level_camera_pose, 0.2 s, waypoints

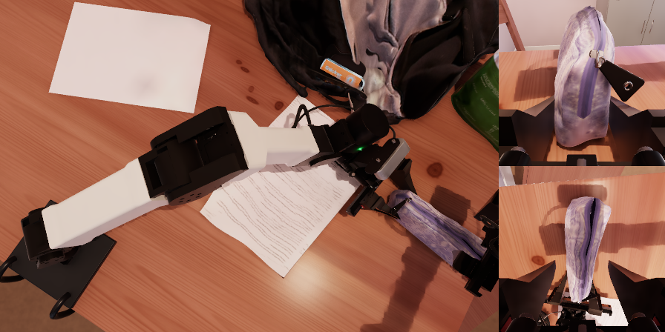R 348 638 37, -3 99 11, -57 8 -82, 66. L 289 731 95, 72 27 -64, -65 -2 -76, 46. Camera 753, 0 97 23, 100 0 0
R587659259497599511443508418066 L572683274572527436435498424046

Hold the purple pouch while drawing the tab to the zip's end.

R583657259502599510456510411060 L572683274573527437435498424002
